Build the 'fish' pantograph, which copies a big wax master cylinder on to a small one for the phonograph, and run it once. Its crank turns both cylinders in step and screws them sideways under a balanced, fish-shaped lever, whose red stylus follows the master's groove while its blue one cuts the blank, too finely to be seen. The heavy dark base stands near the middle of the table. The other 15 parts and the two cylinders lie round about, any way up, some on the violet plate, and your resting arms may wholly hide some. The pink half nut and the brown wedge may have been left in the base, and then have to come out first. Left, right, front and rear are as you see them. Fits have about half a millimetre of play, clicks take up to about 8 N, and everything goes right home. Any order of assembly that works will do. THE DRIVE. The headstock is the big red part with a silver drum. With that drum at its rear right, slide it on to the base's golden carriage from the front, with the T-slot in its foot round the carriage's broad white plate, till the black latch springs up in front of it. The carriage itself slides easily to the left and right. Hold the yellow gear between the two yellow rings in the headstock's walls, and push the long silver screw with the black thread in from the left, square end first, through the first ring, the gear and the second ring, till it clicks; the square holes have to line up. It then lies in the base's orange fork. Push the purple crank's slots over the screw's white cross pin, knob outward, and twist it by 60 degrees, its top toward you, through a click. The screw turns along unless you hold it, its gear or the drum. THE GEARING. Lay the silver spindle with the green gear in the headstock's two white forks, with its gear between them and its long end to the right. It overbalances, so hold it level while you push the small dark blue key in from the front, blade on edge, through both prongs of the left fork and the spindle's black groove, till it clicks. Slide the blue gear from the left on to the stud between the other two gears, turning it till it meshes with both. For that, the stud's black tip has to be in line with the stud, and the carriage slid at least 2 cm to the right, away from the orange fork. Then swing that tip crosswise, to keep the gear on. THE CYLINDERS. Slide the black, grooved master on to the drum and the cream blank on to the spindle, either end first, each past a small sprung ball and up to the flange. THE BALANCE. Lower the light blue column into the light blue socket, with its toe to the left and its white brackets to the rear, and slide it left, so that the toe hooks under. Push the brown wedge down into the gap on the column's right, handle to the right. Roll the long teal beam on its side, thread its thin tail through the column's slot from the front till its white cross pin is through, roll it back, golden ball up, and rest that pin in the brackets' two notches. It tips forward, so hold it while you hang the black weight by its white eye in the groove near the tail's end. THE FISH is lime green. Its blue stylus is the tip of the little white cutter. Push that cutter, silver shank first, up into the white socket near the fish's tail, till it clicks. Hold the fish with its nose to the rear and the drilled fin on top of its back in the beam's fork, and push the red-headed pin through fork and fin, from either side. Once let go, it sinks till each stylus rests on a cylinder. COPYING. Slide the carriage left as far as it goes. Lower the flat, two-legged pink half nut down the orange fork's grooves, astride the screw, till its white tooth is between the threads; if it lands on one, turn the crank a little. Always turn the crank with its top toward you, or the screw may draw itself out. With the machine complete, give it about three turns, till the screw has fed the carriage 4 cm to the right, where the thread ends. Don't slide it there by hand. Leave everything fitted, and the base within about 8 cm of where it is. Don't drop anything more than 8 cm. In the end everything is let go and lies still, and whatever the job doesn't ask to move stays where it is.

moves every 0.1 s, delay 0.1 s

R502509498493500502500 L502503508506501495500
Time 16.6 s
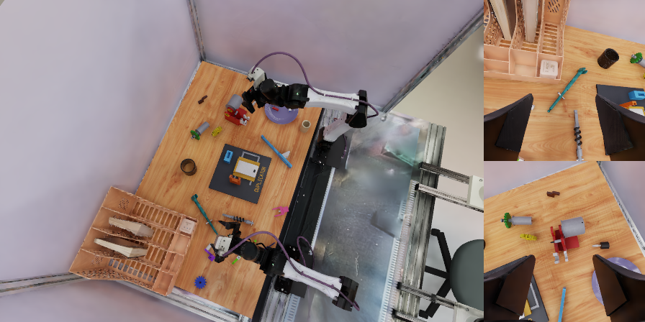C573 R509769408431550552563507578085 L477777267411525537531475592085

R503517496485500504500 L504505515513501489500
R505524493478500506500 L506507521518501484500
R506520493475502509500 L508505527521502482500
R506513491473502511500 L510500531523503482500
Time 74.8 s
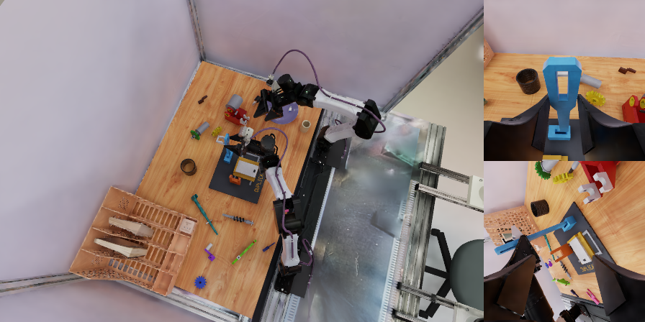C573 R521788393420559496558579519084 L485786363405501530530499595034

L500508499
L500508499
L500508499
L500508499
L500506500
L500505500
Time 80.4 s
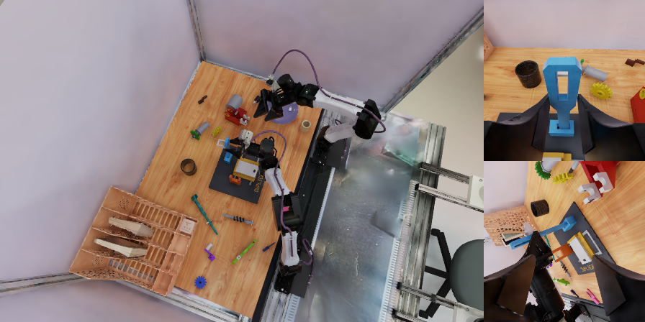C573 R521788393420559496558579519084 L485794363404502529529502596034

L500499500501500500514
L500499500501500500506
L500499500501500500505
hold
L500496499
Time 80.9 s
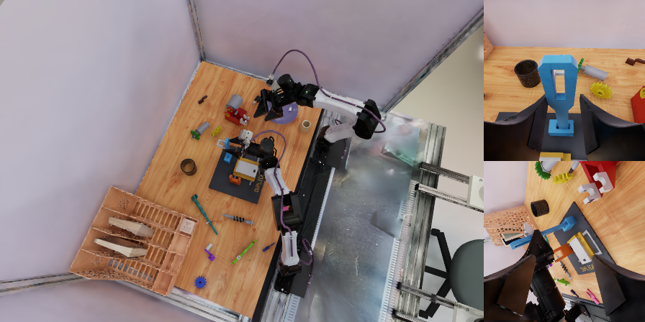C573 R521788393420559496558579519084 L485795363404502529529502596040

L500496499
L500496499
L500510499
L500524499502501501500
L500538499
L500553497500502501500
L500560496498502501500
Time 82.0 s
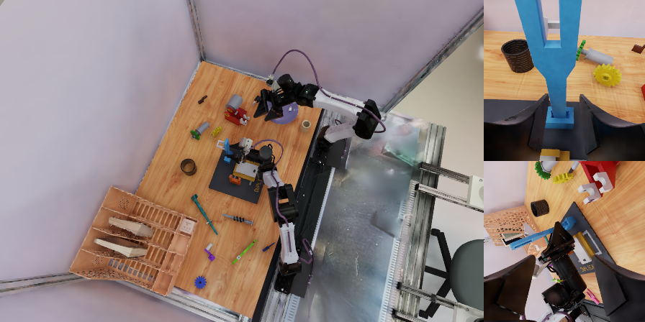C573 R521788393420559496558579519084 L485814363404500529529498596040

L500525496498502501500
L500519495497502501483
L500515495496502501483
L500511495496502501488
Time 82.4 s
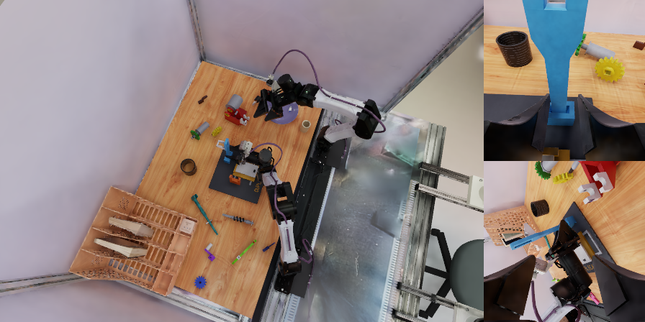C573 R521788393420559496558579519084 L485819363405498530530495595030

L500511496495502501500
L499513493493501501500
L498514491491501501500
L497514490491500501500
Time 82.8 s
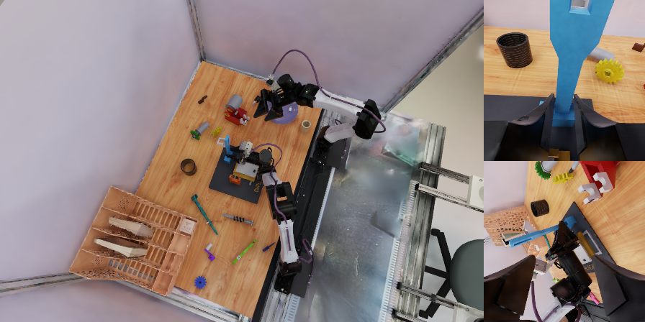C573 R521788393420559496558579519084 L485818363405497530530496595023

L497512490491499501500
L497511491492499501500
L497511490491499501500
L497511490492499500500
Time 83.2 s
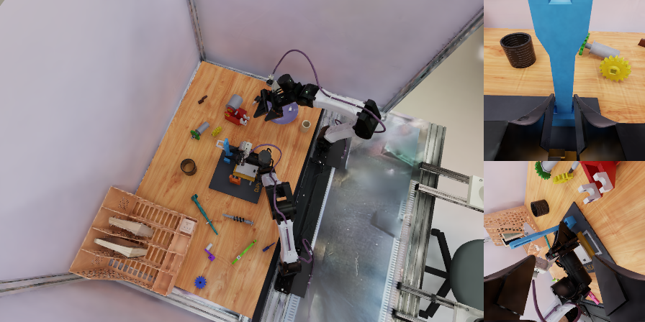C573 R521788393420559496558579519084 L484819362404498529529500596023

L498511491493499500500
L501509496495501500511
L504507501496503500511
L504507501496503500509
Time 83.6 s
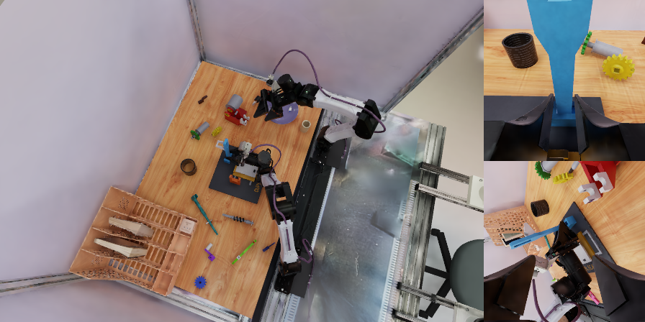C573 R521788393420559496558579519084 L484820361404498529529501596029

L504507501496503500500
L510504498496502500500
L515502495496502500500
L519500493496502500500
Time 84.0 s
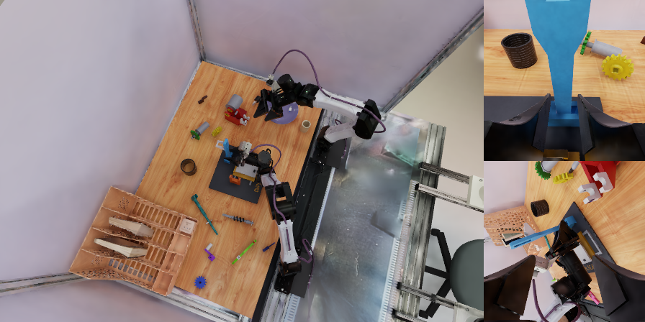C573 R521788393420559496558579519084 L484820361405498530530502596034

L518497495497502500500
L518490496
L516489495
L515488494
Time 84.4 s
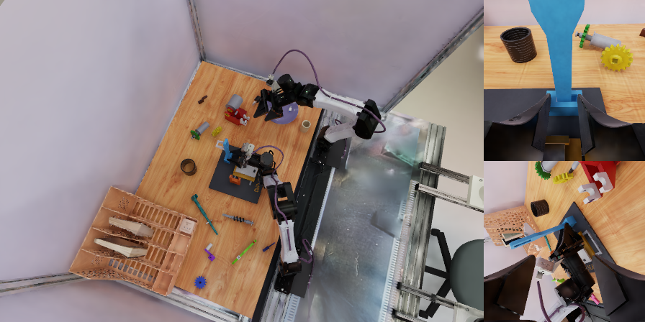C573 R521788393420559496558579519084 L487822360405499531531503595034

L515487494
L515485495
L515484494
L513484495
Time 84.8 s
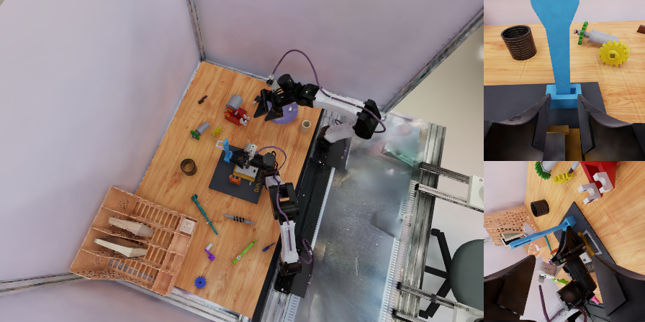C573 R521788393420559496558579519084 L490822359405500532532504595034

L510484495
L507485496
L505486496
L505486497
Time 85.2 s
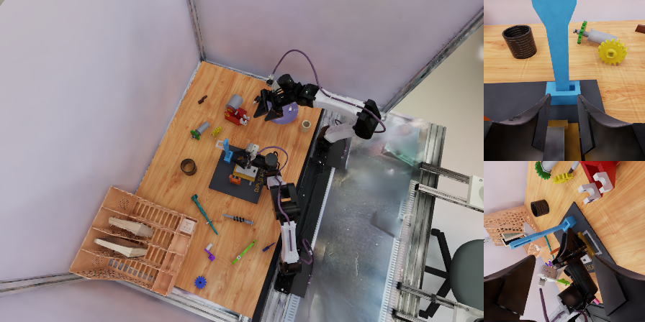C573 R521788393420559496558579519084 L492821359405500532532504595034

L505486497
L505487498
L503492499
L502499499
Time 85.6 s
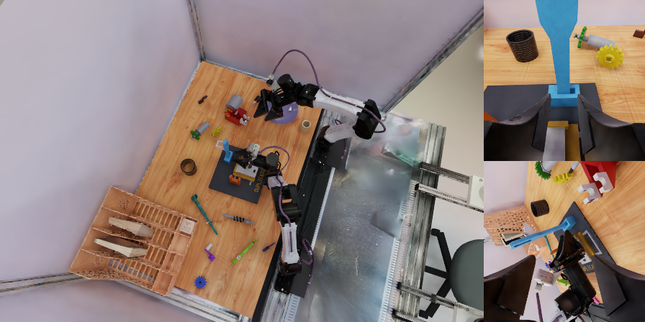C573 R521788393420559496558579519084 L493817359405499532532503595034

L500505498
L500506498
L500505500
L499503500
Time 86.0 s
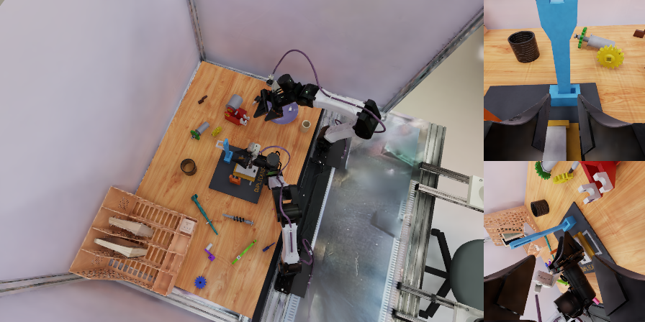C573 R521788393420559496558579519084 L493817358405499532532505595034

L499502501
L499502501
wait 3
R482488508504494505460
R463475516508489510460
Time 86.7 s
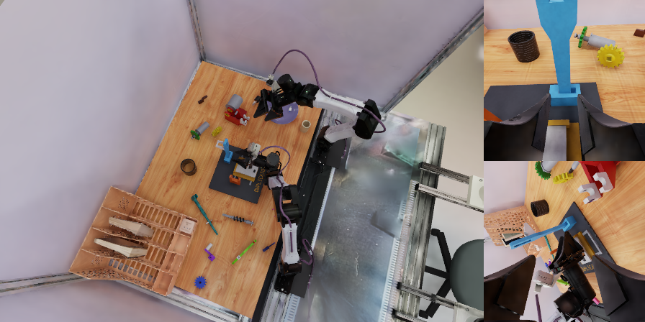C573 R521788393420559495558579519078 L493817358405499532532505595034

R452468521511486514460
R449464523513485517479
R457467520513486517484
R459469521514486516493
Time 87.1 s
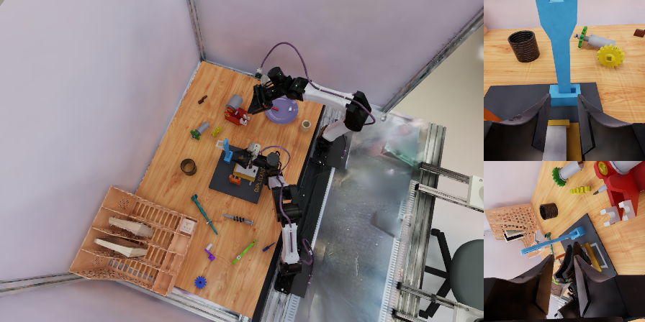C573 R509783398416553490548582530028 L493817358405499532532505595034

R458472522514486516500
R461475522513487515500
R461478522514487516500
R461480523515487517500
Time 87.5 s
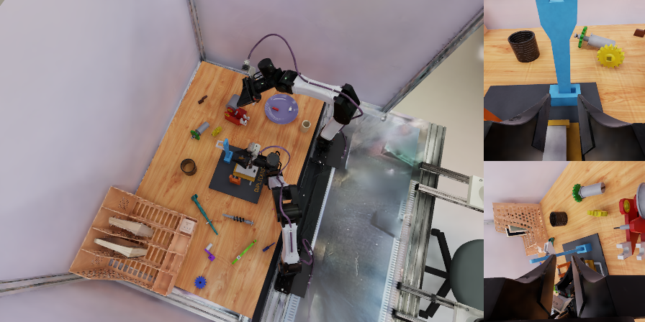C573 R497778404412544485534583544024 L493817358405499532532505595034

R466481521514488516500
R464485523515487516500
R464488524516487517500
R469489521515489516500
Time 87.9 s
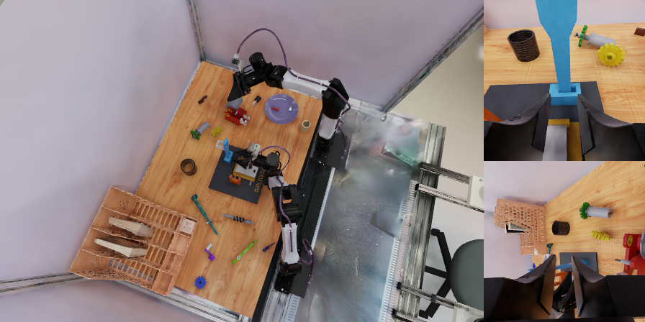C573 R486775410409535479519581556024 L493818358405499532532505595034

R469495523516488516500
R468498524517487517500
R472494522515489516500
R471501524516489516500
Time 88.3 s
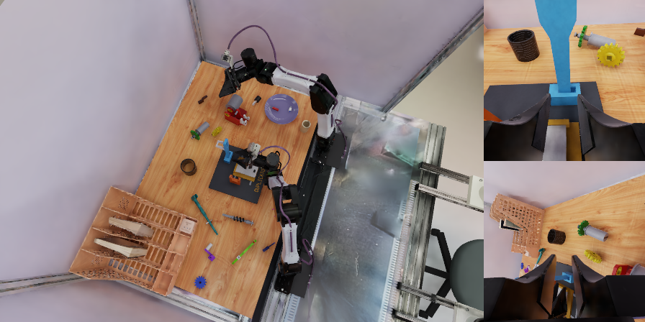C573 R476777416408527473503575566024 L493818358405499532532505595034

R472505524516489516500
R475501522515490516500
R476509523516490516500
R478515523517489517500
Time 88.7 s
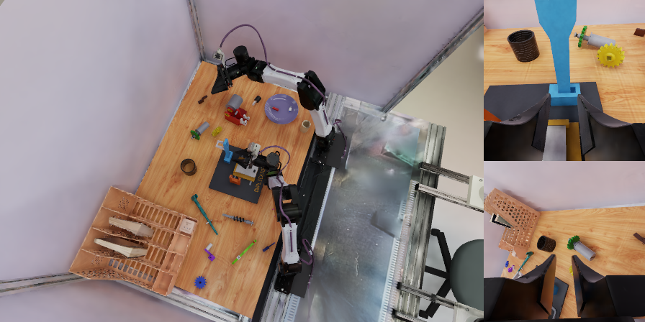C573 R467781421408520467488567574024 L493818358405499532532505595034

R481510521516490516500
R481517523517490516500
R483521523518490517500
R486514520516491516500
